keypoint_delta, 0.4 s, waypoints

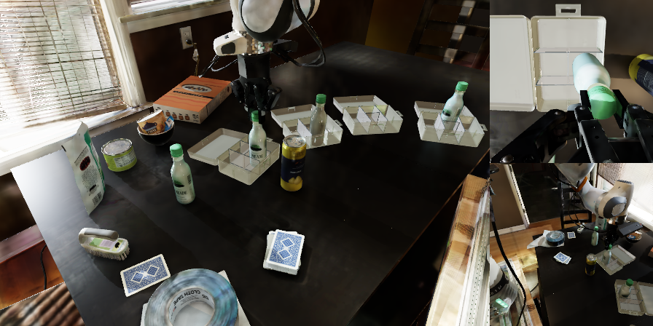R 17 376 694, 2 100 -1, 81 -3 -58, 28. Camera 546, -2 60 80, 100 3 0

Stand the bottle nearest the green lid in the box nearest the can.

R497517505516499487471501519
